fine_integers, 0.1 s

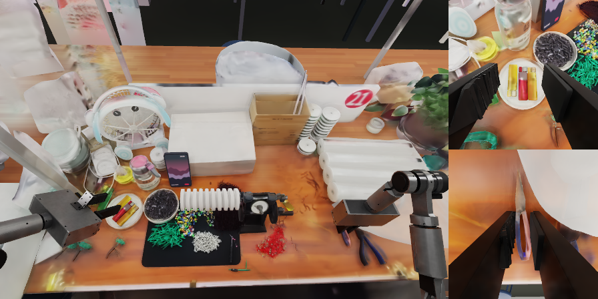R 368 -374 13, -8 0 -100, -4 -100 0, 16. L 431 361 103, 51 -41 -76, -63 -78 0, 51. Camera 186 50 749, 56 -5 -83, -3 -100 3
36779,-37427,1321,-31352,567,1273,1616,43083,36115,10343,25871,-9063,9628,5074

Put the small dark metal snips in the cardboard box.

36723,-37197,2129,-31360,580,1304,350,42969,36170,10101,25891,-9057,9561,5032
